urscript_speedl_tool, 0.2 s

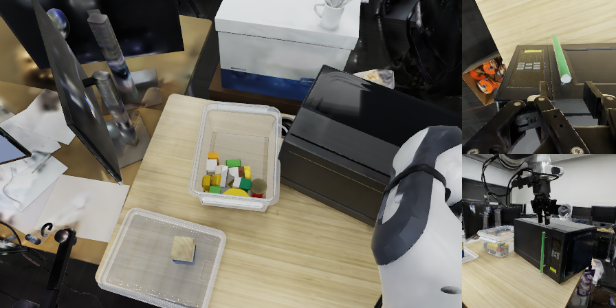R 413 601 197, 10 99 11, -87 3 50, 41. Camera 889, 0 88 48, 100 0 0

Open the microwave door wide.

speedl(in_tool([0.000, 0.003, 0.001, 0.00, 0.01, -0.02]), a=5)
rq_move(133)
